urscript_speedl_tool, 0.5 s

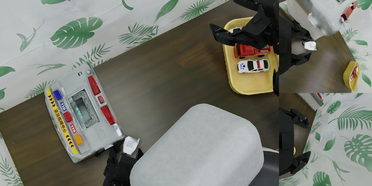R 216 902 383, -59 58 57, 70 0 72, 92. L -31 1121 28, 18 73 66, 94 7 -34, 51. Camera 1144, 0 98 18, 100 0 0

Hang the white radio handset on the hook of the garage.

speedl(in_tool([0.000, 0.000, 0.000, 0.00, 0.00, 0.00]), a=5) # right
rq_move(0) # right
speedl(in_tool([-0.001, 0.001, 0.011, 0.00, 0.00, 0.00]), a=5) # left
rq_move(112) # left
